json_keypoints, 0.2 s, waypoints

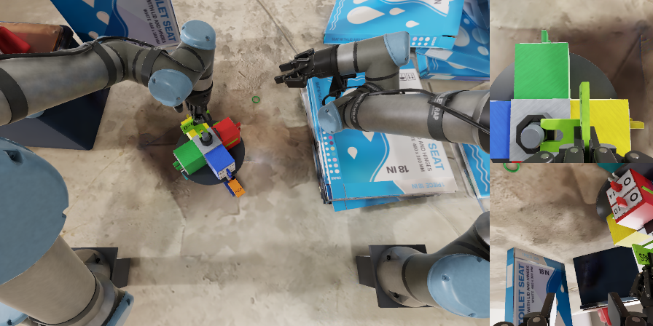R 573 -113 334, 21 79 -57, -93 35 14, 50. L 467 155 235, -15 21 -97, 82 58 0, 6. Camera 75 7 945, 33 -1 -94, -1 -100 1
{"right": {"points": [547.2, -208.0, 402.1, 605.2, -125.1, 328.6, 540.3, -100.6, 338.5]}, "left": {"points": [484.6, 130.4, 350.9, 477.9, 162.8, 234.8, 456.3, 147.6, 234.8]}}

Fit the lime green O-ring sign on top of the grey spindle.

{"right": {"points": [547.2, -208.1, 402.2, 604.9, -125.0, 328.8, 540.4, -100.7, 338.6]}, "left": {"points": [482.5, 129.7, 351.0, 473.3, 160.0, 234.9, 456.9, 148.5, 234.9]}}
